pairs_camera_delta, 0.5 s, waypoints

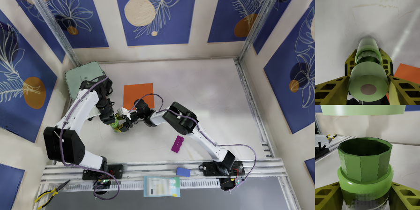R -238 110 969, -92 37 -9, -37 -78 51, 50. L -245 62 890, 3 52 85, -34 -80 50, 45. Camera 925, -4 -51 -86

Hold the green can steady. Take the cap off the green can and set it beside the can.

R: position x=+4 y=+5 z=+8 rotation rx=-1.0 ry=+1.4 rz=-0.2 grip=-41 | L: position x=+2 y=-5 z=-6 rotation rx=+0.1 ry=+0.5 rz=-0.3 grip=-45
